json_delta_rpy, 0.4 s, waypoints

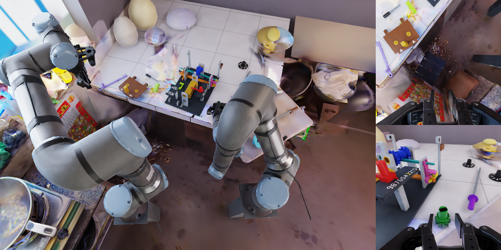R 523 -171 64, 86 -12 -50, -14 -99 0, 41. L 490 459 350, 0 0 -100, -97 -26 0, 28. Camera -122 18 1068, 47 0 -89, -4 -100 -2

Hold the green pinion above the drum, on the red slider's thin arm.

{"right": {"position": {"x": 32.7, "y": -4.2, "z": -21.1}, "rotation": {"roll": -0.2, "pitch": 0.0, "yaw": 0.1}}, "left": {"position": {"x": 0.1, "y": 0.0, "z": -0.2}, "rotation": {"roll": 0.1, "pitch": 0.0, "yaw": 0.1}, "grip": 0.31}}
